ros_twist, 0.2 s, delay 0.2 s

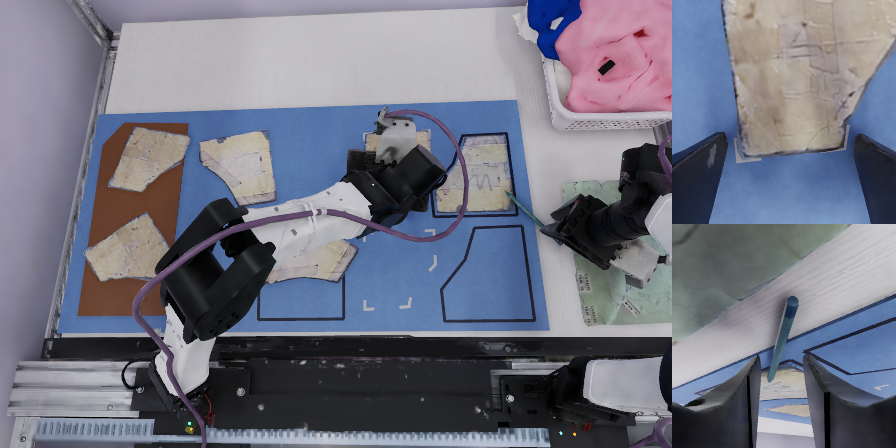R 286 -316 36, 12 12 -99, -79 62 -2, 29. L 363 -23 25, 68 -1 -74, -6 -100 -3, 88. Camera 4 6 849, 33 7 -94, 3 -100 -7

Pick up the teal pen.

right_twist: {linear: {x: -0.003, y: -0.003, z: -0.013}, angular: {x: 0.01, y: 0.01, z: 0.00}}
right_gripper: {position: 0.030}
left_twist: {linear: {x: 0.000, y: 0.000, z: 0.000}, angular: {x: 0.00, y: 0.00, z: 0.00}}
left_gripper: {position: 0.089}
